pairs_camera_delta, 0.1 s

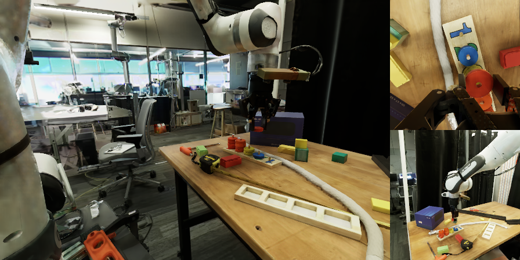R 203 -10 621, 0 98 22, -97 6 -25, 36. Camera 246, -3 -98 -22

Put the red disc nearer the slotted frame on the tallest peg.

position x=-20 y=-3 z=+28 rotation rx=-0.4 ry=-6.1 rz=-3.0 grip=-35
